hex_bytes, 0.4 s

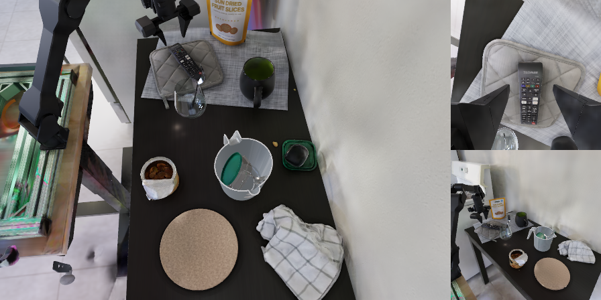R -161 642 717, 7 99 -8, 83 -1 56, 60. Camera 714, 0 89 45, 100 0 0

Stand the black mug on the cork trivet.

6788B27277978B8A654E3
